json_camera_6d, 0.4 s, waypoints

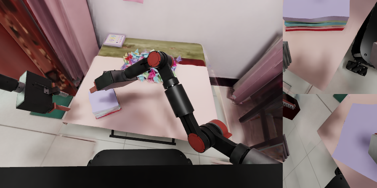R -181 -22 588, -77 29 57, 55 -16 82, 70. L -326 32 578, 46 33 82, 38 76 -52, 70. Base. Head 0 56. Camera 673, 0 -57 -82
{"right": {"position": [-0.181, -0.022, 0.588], "rotation": [-0.332, -0.942, 0.041, 0.552, -0.158, 0.819], "gripper": 0.070}, "left": {"position": [-0.326, 0.032, 0.578], "rotation": [0.801, -0.556, -0.224, 0.383, 0.762, -0.522], "gripper": 0.070}, "base": [0.000, 0.000, 0.000], "head": [0.000, 0.978]}

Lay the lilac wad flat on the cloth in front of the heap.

{"right": {"position": [-0.181, -0.021, 0.588], "rotation": [-0.332, -0.942, 0.043, 0.552, -0.158, 0.819], "gripper": 0.070}, "left": {"position": [-0.326, 0.032, 0.578], "rotation": [0.800, -0.556, -0.224, 0.383, 0.762, -0.523], "gripper": 0.070}, "base": [0.018, -0.007, 0.006], "head": [0.000, 0.978]}
